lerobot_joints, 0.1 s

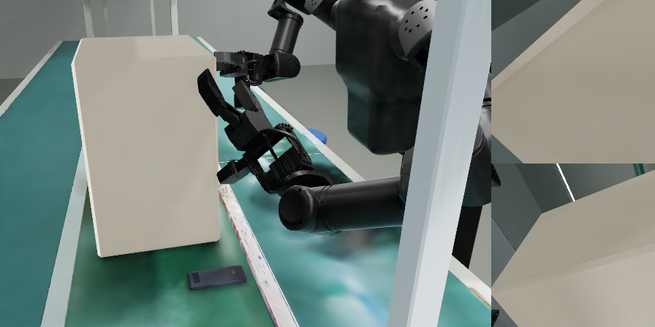R joints -36 -103 94 -132 103 64 -6, 391 -272 340, 83 50 25, -56 78 28, 108. L joints -38 64 -70 -106 -154 63 -12, 399 92 377, 29 -72 63, 71 60 36, 108. Camera 562 998 566, -22 -90 -38, -97 24 0
{"right_j1.pos": -35.9, "right_j2.pos": -102.9, "right_j3.pos": 94.0, "right_j4.pos": -131.6, "right_j5.pos": 102.6, "right_j6.pos": 64.0, "right_j7.pos": -6.1, "right_grip.pos": 100, "left_j1.pos": -38.3, "left_j2.pos": 63.7, "left_j3.pos": -70.5, "left_j4.pos": -105.8, "left_j5.pos": -153.9, "left_j6.pos": 62.6, "left_j7.pos": -11.6, "left_grip.pos": 100}

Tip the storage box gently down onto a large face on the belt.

{"right_j1.pos": -38.0, "right_j2.pos": -96.5, "right_j3.pos": 92.7, "right_j4.pos": -125.3, "right_j5.pos": 109.8, "right_j6.pos": 67.0, "right_j7.pos": -4.4, "right_grip.pos": 100, "left_j1.pos": -38.3, "left_j2.pos": 63.7, "left_j3.pos": -70.5, "left_j4.pos": -105.8, "left_j5.pos": -153.9, "left_j6.pos": 62.6, "left_j7.pos": -11.6, "left_grip.pos": 100}
